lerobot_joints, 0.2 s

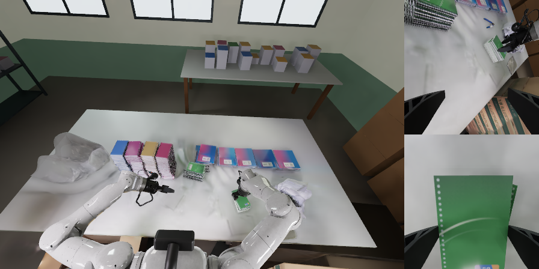R joints 25 -43 -65 -82 106 49 11, 428 -363 83, 0 1 -100, 38 -92 -1, 81. L joints 36 -18 -32 -111 -129 56 6, 383 108 245, 12 -78 -62, -36 -61 70, 89. Camera -57 -70 1206, 69 0 -72, 3 -100 3
{"right_j1.pos": 24.8, "right_j2.pos": -43.0, "right_j3.pos": -65.4, "right_j4.pos": -81.6, "right_j5.pos": 105.8, "right_j6.pos": 49.4, "right_j7.pos": 11.2, "right_grip.pos": 90, "left_j1.pos": 36.5, "left_j2.pos": -17.5, "left_j3.pos": -31.9, "left_j4.pos": -110.7, "left_j5.pos": -129.2, "left_j6.pos": 56.5, "left_j7.pos": 6.4, "left_grip.pos": 99}

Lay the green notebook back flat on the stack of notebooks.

{"right_j1.pos": 24.5, "right_j2.pos": -43.6, "right_j3.pos": -65.9, "right_j4.pos": -81.1, "right_j5.pos": 106.2, "right_j6.pos": 49.1, "right_j7.pos": 11.3, "right_grip.pos": 76, "left_j1.pos": 35.9, "left_j2.pos": -17.5, "left_j3.pos": -31.1, "left_j4.pos": -110.8, "left_j5.pos": -129.1, "left_j6.pos": 56.3, "left_j7.pos": 6.2, "left_grip.pos": 100}
